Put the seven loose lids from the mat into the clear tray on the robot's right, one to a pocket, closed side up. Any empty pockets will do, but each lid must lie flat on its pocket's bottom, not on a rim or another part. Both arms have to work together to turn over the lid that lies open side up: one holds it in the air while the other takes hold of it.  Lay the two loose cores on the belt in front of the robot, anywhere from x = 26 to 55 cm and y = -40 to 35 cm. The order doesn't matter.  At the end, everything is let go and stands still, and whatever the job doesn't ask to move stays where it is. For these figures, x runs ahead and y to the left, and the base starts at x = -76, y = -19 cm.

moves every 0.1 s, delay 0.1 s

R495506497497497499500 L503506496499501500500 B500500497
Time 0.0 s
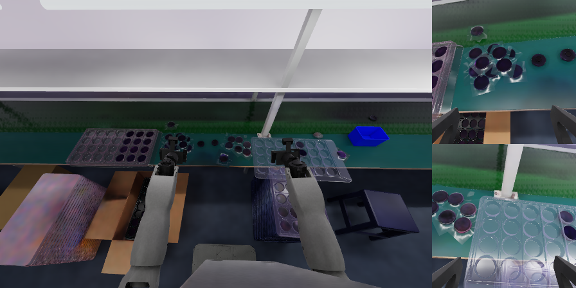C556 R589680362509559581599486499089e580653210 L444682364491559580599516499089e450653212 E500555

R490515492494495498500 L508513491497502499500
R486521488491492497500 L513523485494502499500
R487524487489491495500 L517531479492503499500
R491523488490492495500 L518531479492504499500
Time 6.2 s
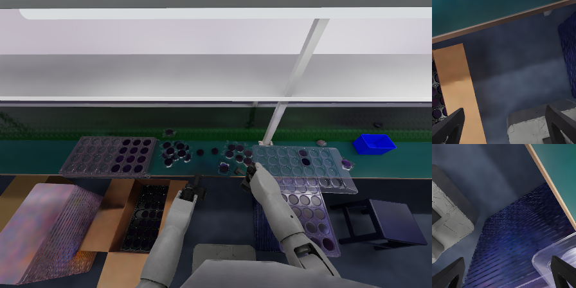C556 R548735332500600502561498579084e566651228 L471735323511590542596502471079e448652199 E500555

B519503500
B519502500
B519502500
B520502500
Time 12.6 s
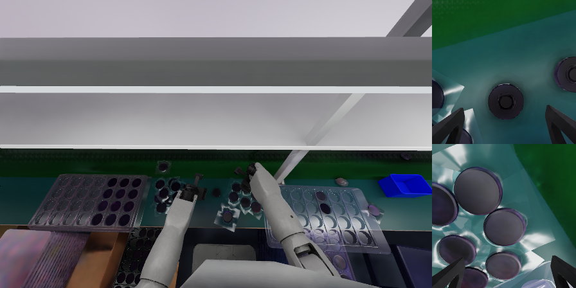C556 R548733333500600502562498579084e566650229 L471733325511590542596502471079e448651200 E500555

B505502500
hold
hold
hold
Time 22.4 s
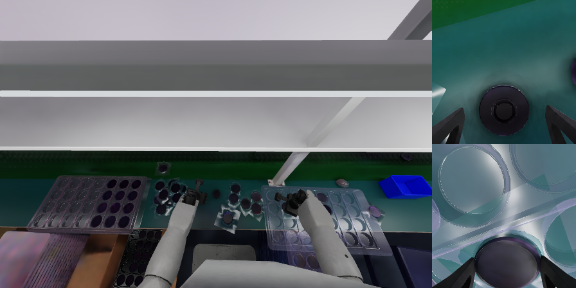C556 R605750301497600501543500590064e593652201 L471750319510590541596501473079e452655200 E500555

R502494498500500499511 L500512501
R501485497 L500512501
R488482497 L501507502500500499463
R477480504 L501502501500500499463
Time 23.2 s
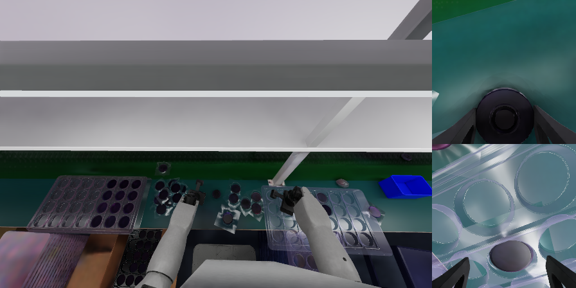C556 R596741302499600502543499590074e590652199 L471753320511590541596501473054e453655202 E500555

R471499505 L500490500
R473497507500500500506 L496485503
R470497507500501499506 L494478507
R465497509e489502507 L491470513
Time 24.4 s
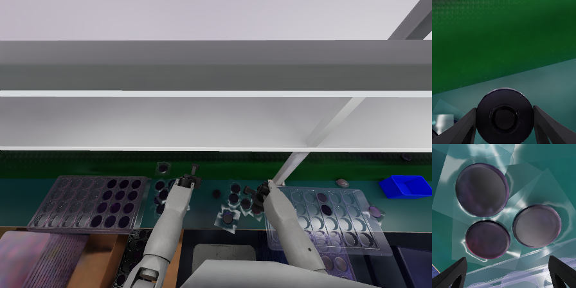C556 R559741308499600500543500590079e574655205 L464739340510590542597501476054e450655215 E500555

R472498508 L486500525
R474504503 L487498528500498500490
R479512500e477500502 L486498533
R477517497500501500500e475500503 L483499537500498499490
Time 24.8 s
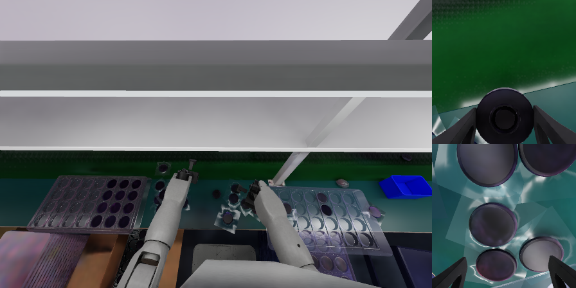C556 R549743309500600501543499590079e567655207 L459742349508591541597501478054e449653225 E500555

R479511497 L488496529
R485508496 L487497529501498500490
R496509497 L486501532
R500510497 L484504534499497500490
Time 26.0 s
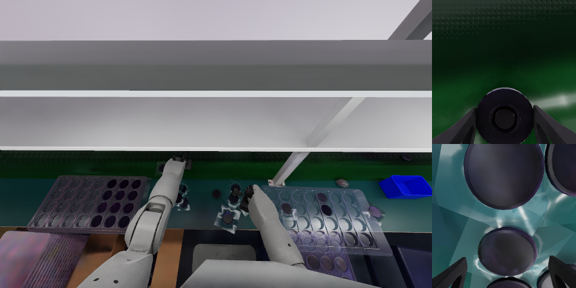C556 R544750307499600501544500590079e562655208 L446749373506591542598502482054e451642259 E500555

L502506503
L502508500
L502508500
L502506501
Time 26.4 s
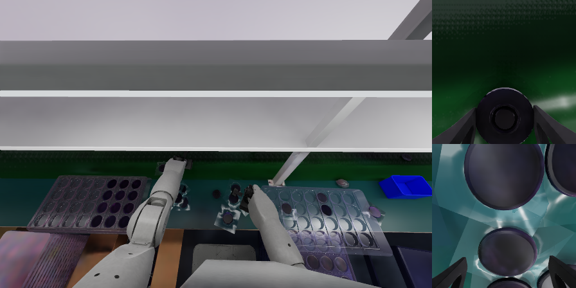C556 R544750307499600501544500590079e562655208 L446752374506591542598501482054e452640263 E500555

L502505502
L502502502
L503500502
L502499501
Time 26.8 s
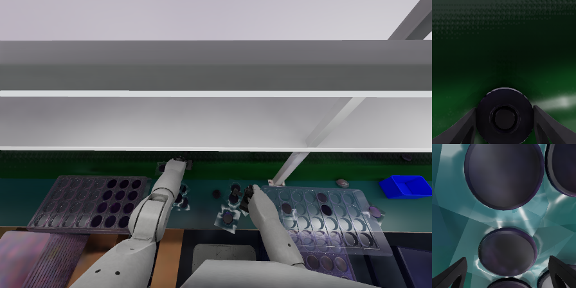C556 R544750307499600501544500590079e562655208 L446754374506591542598501482054e452639266 E500555

L502499501
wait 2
R500503500 L501500500500500499519
R500507500 L501500500500500499519
R500509499 L500491500500500500514
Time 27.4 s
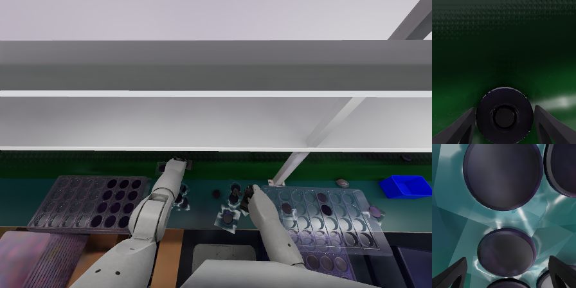C556 R544751307499600501544499590079e562655208 L447754374507591542598501482069e452639265 E500555

R500509500 L500482501
R500505501500500500471 L502471498
R499501501500500500471 L502469491500501500500
R500499501500500500484 L500472486
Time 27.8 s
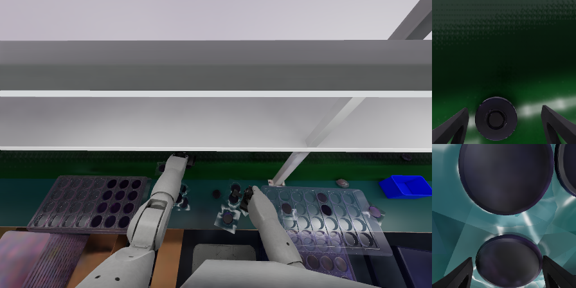C556 R544754306499600501544500590063e561655209 L451740377508590543598501480071e451643257 E500555

R500494501500500500489 L508486479
R500490501500500500489 L520495475500501500500
R501488500500500500489e509500497 L527501471
R502491500e508500498 L524505476
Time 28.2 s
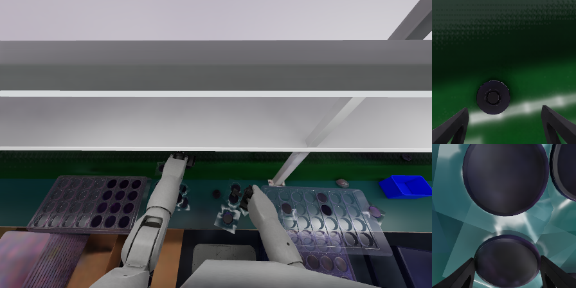C556 R543752307498600501544500590063e561655208 L453735371507590544598502480071e449648246 E500555

R507485497500501500490 L525506476499501499505
R510477494500503501490 L524505475499501499505
R513473494501503501490 L527503474500502499500
R511482495 L519504480
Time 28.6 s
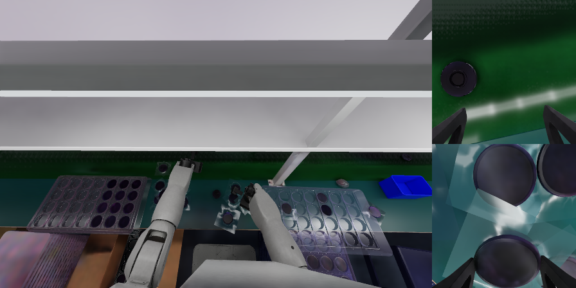C556 R544742307495600502546500589063e564655204 L464736361509590543598501478075e454652236 E500555

R519491490502504501490 L521504478
R527495485503506503490e503498474 L524505474
R535499478502508504490e504497469 L529505471499501500500
R522501481501505503490 L523506477
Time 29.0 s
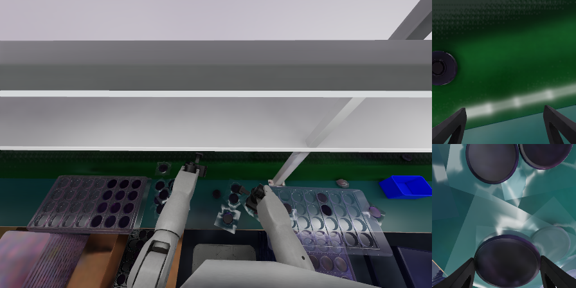C556 R555739304492599507554498584063e567655197 L473737353509590543597501477075e457654228 E500555

R519501483501504503490 L523504478
R523501483502505504490 L523503476500501500500
R532500483503507504490 L527503473
R523501486502505502490 L520503480
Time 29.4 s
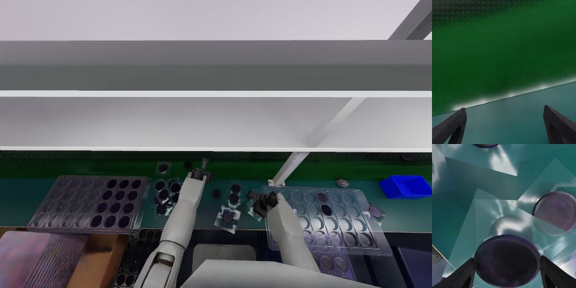C556 R561739299487599510559499581063e568654189 L481737346509590543597501476075e461655221 E500555

R521503482501505503490 L523505477499501500500
R523501483502505504490 L524504476
R532500483503507504490 L527503473500502500500
R522501485502505502490 L523504478e502500484
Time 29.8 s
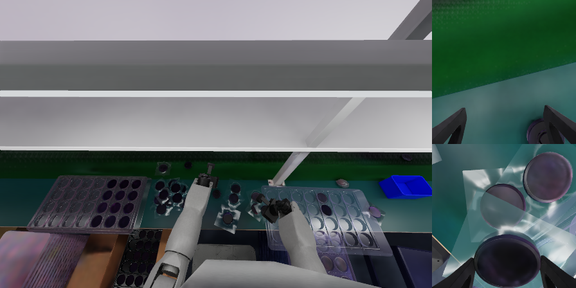C556 R572739293483597515566500575063e569652183 L489738338509590543597502475075e465655214 E500555

R516505484501504502490e508496486 L516511479e499500488
R515507487501503503490e510496489 L510513482
R518507487501502502490 L505515483
R521506490501503500490 L508512485
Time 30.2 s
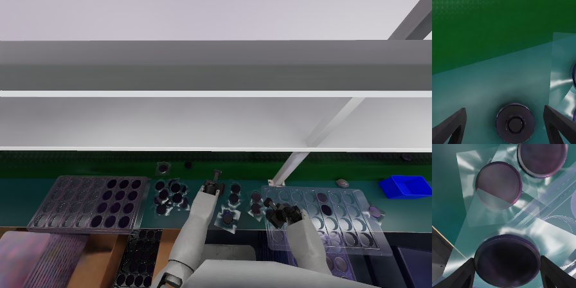C556 R578740288480596519570501571063e570651178 L497742330511590542596501473075e467655208 E500555

R515505490 L507509488
R507504492500501501490 L506507490e495500497
R503505495 L503509492e492501499
R503506496 L500509495
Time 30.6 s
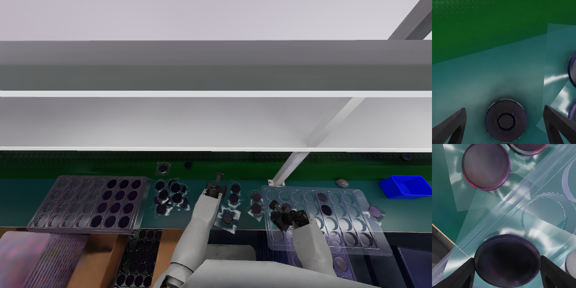C556 R583742286480596521572500569063e572650176 L503745325512590542596500473075e467655207 E500555

R504507496 L492510496
R503507497 L493509496
R503507497 L496508496
R503506497 L497508496
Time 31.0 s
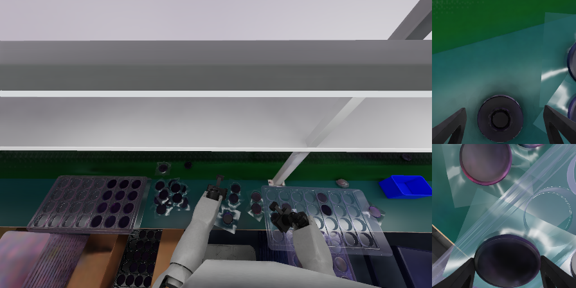C556 R584744284480596521572500569063e572650176 L501748324511590542596500473075e466655207 E500555

R502503498 L498505497e493500502
L498503498e493500502
L497502499
L496501500
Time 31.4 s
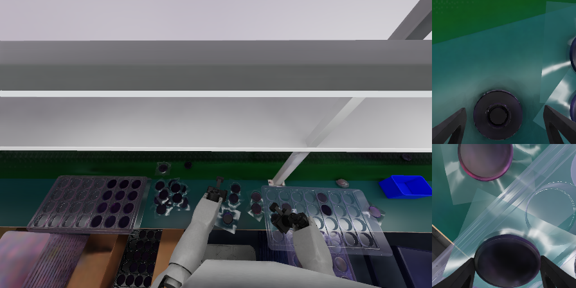C556 R584745284480596521572500569063e572650176 L501750323511590541596500473075e465655206 E500555

L497501500
L498501500
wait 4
R502504499
R504507499
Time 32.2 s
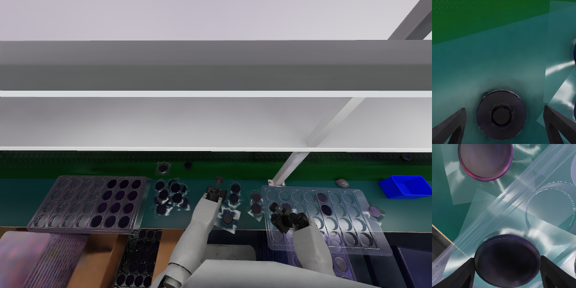C556 R584746284480596521572500569063e572650176 L500750323511590542596501473075e465655206 E500555

R504508498
R503506500
R505504500
R506502499
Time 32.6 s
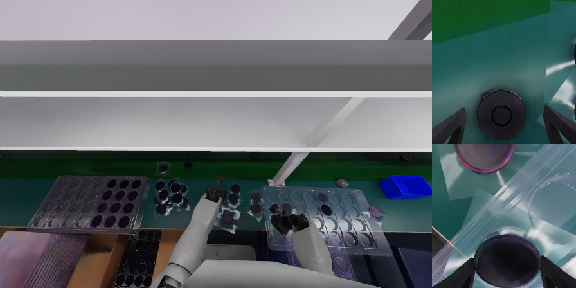C556 R585748282479596521572501569063e572650176 L500750323511590542596501473075e465655206 E500555

R508501498500498500490
R509501497500496499490
R507501497501492498490
R506501498502489497490
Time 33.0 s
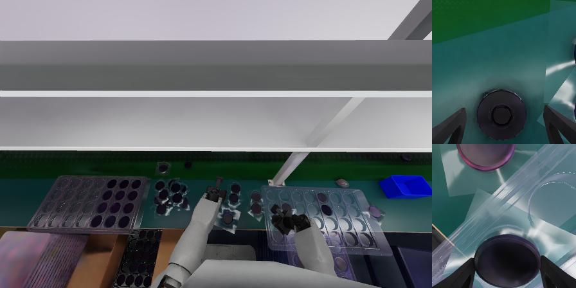C556 R586748283477595520568501573063e575650176 L500750323511590542596501473075e465655206 E500555

R506501498501488496490
R506501498499488495490
R506501499496489492490
R507502499494490490490
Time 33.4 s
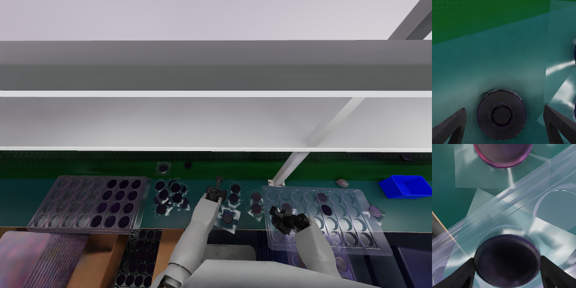C556 R586748282479596517555497583063e580650177 L500750323511590542596501473075e465655206 E500555

R507502499493491489490
R506502500493492489490
R505502501493494489490
R505503501493495489490e513501514
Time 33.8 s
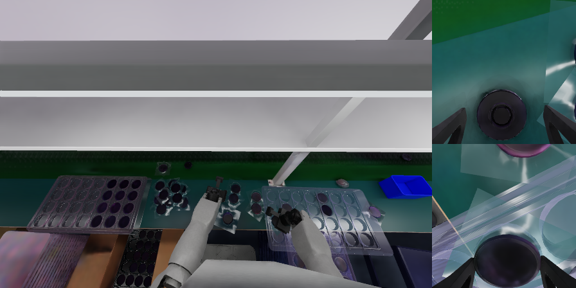C556 R586749282492600505545499589063e585650180 L500750323511590542596501473075e465655206 E500555

R505503501496497493490e510501510
R505503501499498497490
R502502502
R499502502
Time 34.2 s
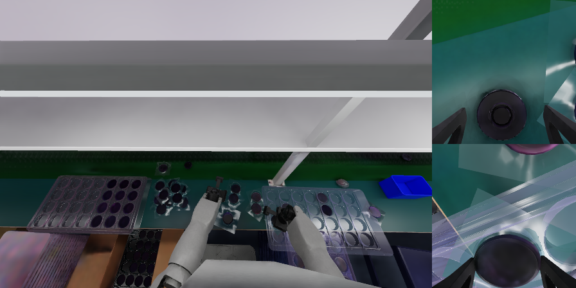C556 R586750282497600501543500590063e587651183 L500750323511590542596501473075e465655206 E500555

R500502501
R501502500
R502502500
R502502500
R502502500
R502502500
R502502500
R502502500
R502502500500500499514 L499504500
R502502499500500499514 L498509499
R502495499500500499511 L497512499
R500487498 L497512499
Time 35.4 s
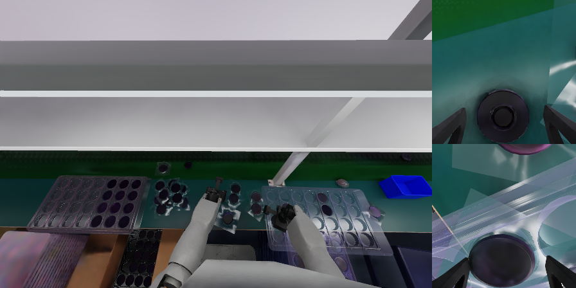C556 R587750284498600502543499590075e587651183 L500753322510590542596501473075e464655207 E500555

R491480505499506500500 L499506500500501500467
R482476514500511500500 L500501500500501500467e493500503
R483480516501509500500 L499499501500500500480
R474487522501509501505 L498493502500500500489
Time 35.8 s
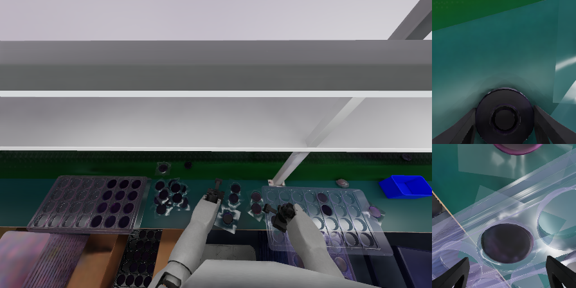C556 R584743285500600500552500585075e584651184 L500755321512591541596500473054e463655208 E500555

R471495524500511501505 L498487502500500500489
R466496526501511501500 L500484501500500500489
R464497526501511502500 L496478505
R465498526501511501500e455505523 L494471510
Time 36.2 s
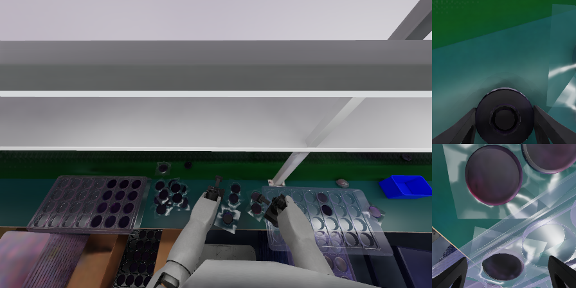C556 R575741293500600501563500578079e576653190 L500749324512590542596500472054e462655208 E500555

R468499526500511501500e453504524 L492469512
R469505520500511502500e456502521 L487480521501498500490
R471512514501509502500 L484491529
R477516508500509501500 L482496533500498500490e491499530
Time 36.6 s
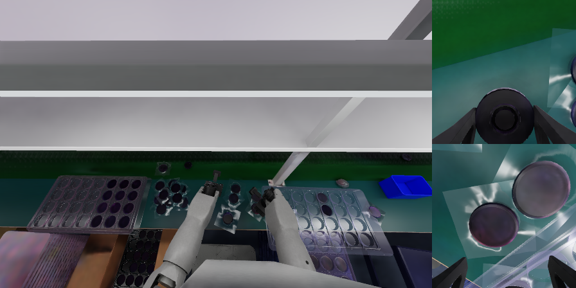C556 R563744302500600502574498567079e560655198 L495741329511591541597500474054e459655210 E500555

R485511502499506501500 L487493527e491499524
R491508500500502502500 L486494529501499501490
R497507498 L485499530500498501490
R499508497 L484501533
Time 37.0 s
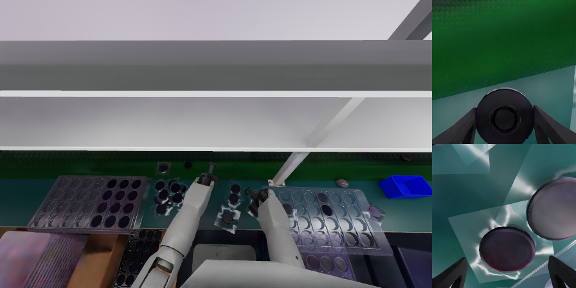C556 R560749301500600500577500563079e554654200 L489739341509590543597501476054e457655219 E500555

R499505498 L490499524
R496502499 L489499525501499500490
R496499501 L486498532501498500490
R497499501 L482499537
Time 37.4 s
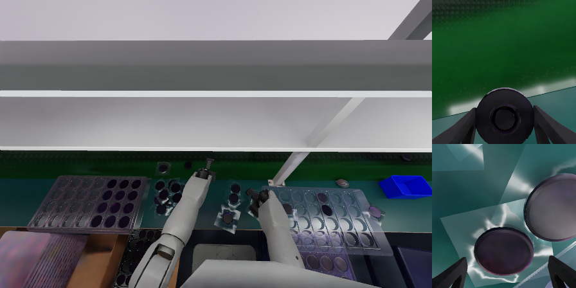C556 R561751301500600501578499563079e554654200 L485741349509591541597501477054e457654228 E500555

R497498501 L487496528
R498499501 L489496528501498500490
L487500531
L483504533500498500490e496487539
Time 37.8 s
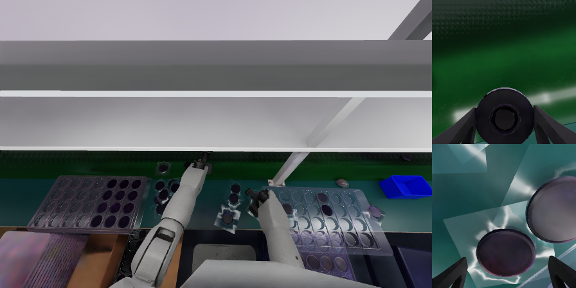C556 R560751301500600501578500563079e554654200 L479740362507590543598502480054e457651240 E500555

L489501524
L491504522
L492512519
L492516514
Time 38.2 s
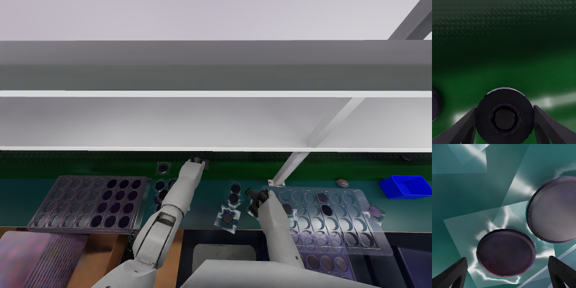C556 R560751301499600501578500563079e554654200 L475744370507590543598501482054e456647251 E500555

L496512512
L501508511
L503504508
L503504505
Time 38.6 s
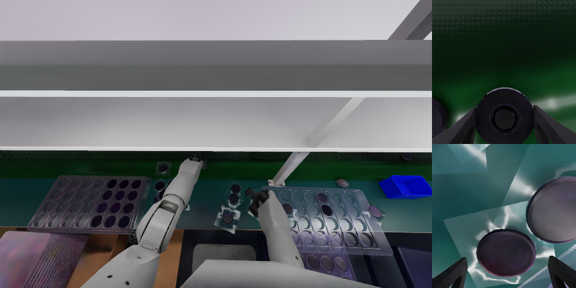C556 R560751301499600501578500563079e554654200 L471750374507590542598501482054e458642260 E500555

L503506502
L503507500
L504507500
L504506501
